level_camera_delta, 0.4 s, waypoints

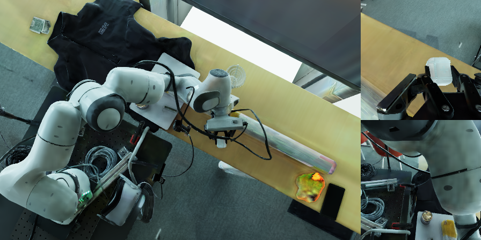R 182 1425 94, 10 73 -68, -99 6 -8, 40. Camera 1480, 1 99 13, 100 -1 0

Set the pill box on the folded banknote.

R385470562500500500490
